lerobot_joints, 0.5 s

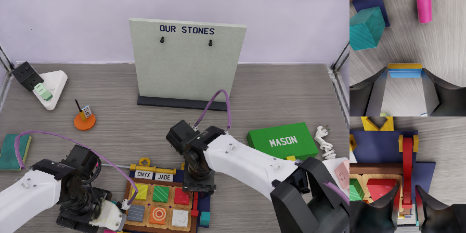R joints 39 117 83 -51 5 45, 280 -62 32, 11 -2 -99, -10 -99 0, 23. L joints -20 89 47 -48 8 87, 225 235 31, -5 -14 -99, -95 30 1, 51. Camera -11 2 861, 54 -1 -84, -1 -100 1
{"right_j1.pos": 38.9, "right_j2.pos": 117.0, "right_j3.pos": 82.9, "right_j4.pos": -51.5, "right_j5.pos": 5.4, "right_j6.pos": 45.2, "right_grip.pos": 27, "left_j1.pos": -19.8, "left_j2.pos": 88.7, "left_j3.pos": 47.1, "left_j4.pos": -48.4, "left_j5.pos": 8.5, "left_j6.pos": 87.4, "left_grip.pos": 58}

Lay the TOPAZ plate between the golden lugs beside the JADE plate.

{"right_j1.pos": 39.1, "right_j2.pos": 113.6, "right_j3.pos": 87.5, "right_j4.pos": -58.2, "right_j5.pos": 6.5, "right_j6.pos": 46.0, "right_grip.pos": 28, "left_j1.pos": -21.6, "left_j2.pos": 79.9, "left_j3.pos": 54.4, "left_j4.pos": -57.6, "left_j5.pos": 10.0, "left_j6.pos": 88.7, "left_grip.pos": 11}
